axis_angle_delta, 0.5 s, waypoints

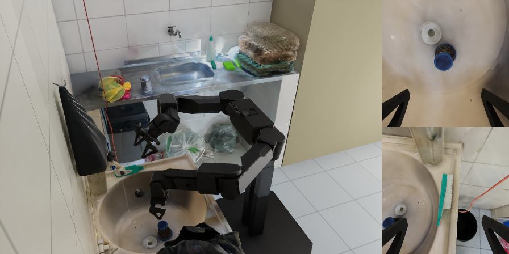R 675 0 123, 70 11 -71, 16 -99 0, 99. L 643 236 -40, -3 1 -100, -43 -91 1, 99. Base. Camera 852 1244 1097, -27 -78 -56, -95 32 0

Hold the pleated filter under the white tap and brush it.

done
